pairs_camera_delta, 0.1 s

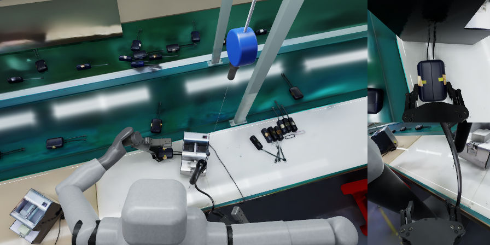R 125 443 1131, -85 -15 50, 49 -58 66, 72. L -120 164 1328, 46 35 82, 5 91 -42, 62. Camera 1296, 2 -46 -89

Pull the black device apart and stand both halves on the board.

R: position x=-12 y=-1 z=-1 rotation rx=+1.5 ry=+1.0 rz=+2.2 | L: position x=-11 y=+1 z=-9 rotation rx=+2.4 ry=+0.1 rz=+1.7 grip=-17
